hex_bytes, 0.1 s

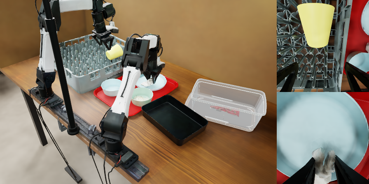R 73 670 1055, 3 100 5, 81 1 -59, 34. L -191 520 1192, 12 99 10, 65 -1 -76, 85. Camera 711, 0 58 82, 100 0 0

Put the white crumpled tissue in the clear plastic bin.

80A83A7547F48277F0AF37CE84A81580781E7F0267
